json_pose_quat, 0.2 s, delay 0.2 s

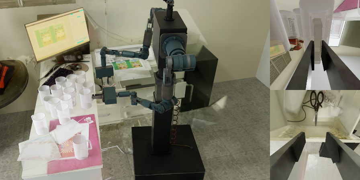R 499 -348 -51, 0 0 -100, -98 -21 0, 40. L 555 66 102, 100 8 0, -8 100 -1, 11. Base. Camera 360 1636 1222, -5 -82 -56, -100 6 0
{"right": {"position": [0.499, -0.348, -0.051], "rotation": [0.002, 0.779, -0.627, -0.002], "gripper": 0.040}, "left": {"position": [0.555, 0.066, 0.102], "rotation": [0.707, -0.031, 0.706, 0.026], "gripper": 0.011}, "base": [0.000, 0.000, 0.000]}

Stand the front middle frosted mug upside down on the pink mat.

{"right": {"position": [0.502, -0.333, -0.039], "rotation": [0.000, 0.812, -0.583, 0.003]}, "left": {"position": [0.549, 0.072, 0.117], "gripper": 0.000}}
